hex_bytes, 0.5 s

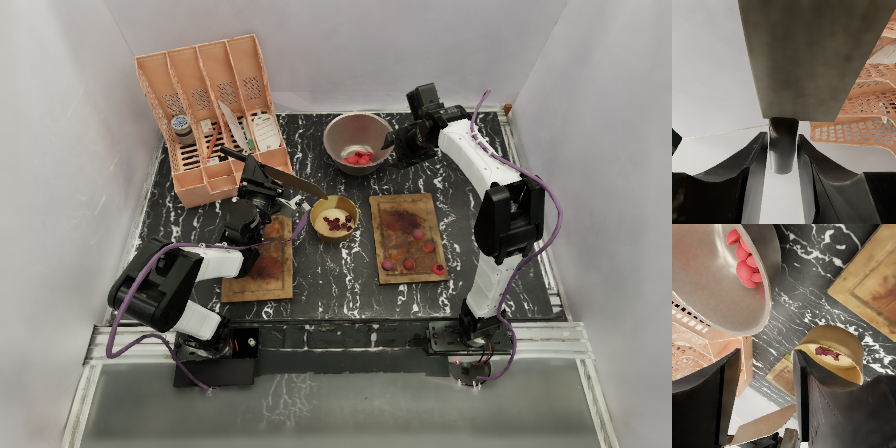R 138 791 637, -19 88 43, 37 47 -80, 42. L -206 744 573, 12 -4 99, -31 95 8, 22. Camera 971, -1 88 48, 100 1 0

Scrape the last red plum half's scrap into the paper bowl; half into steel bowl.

846B636BA6EF7F17C089C800800800800800800FFF
